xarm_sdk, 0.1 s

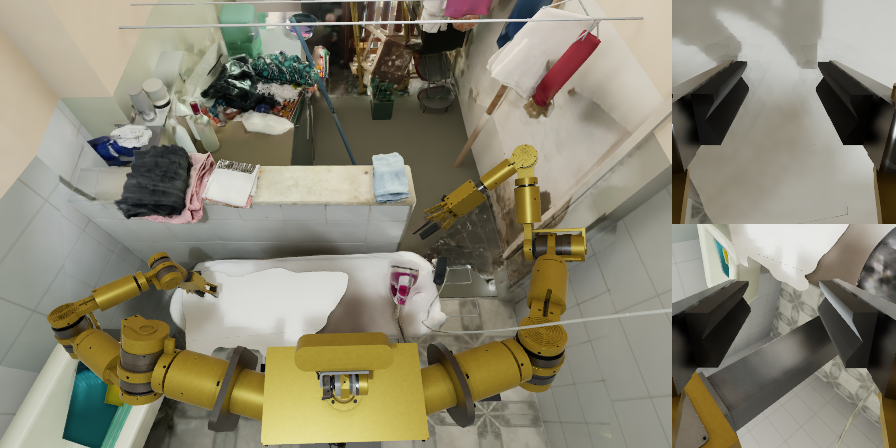R 425 -264 411, -30 71 -64, 3 -66 -75, 44. L 363 512 41, 4 -11 -99, -8 -99 10, 46. Camera -116 15 1458, 48 -1 -87, -3 -100 0
right.set_servo_cartesian([425.1, -264.2, 410.7, -130.2, 10.2, 14.2])
right.set_gripper_position(412)
left.set_servo_cartesian([363.1, 512.1, 40.6, 174.0, -2.7, -4.4])
left.set_gripper_position(430)

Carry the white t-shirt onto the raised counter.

right.set_servo_cartesian([425.2, -262.9, 412.6, -130.3, 10.1, 14.2])
right.set_gripper_position(427)
left.set_servo_cartesian([339.9, 595.8, 36.6, 178.5, -0.8, 7.4])
left.set_gripper_position(451)
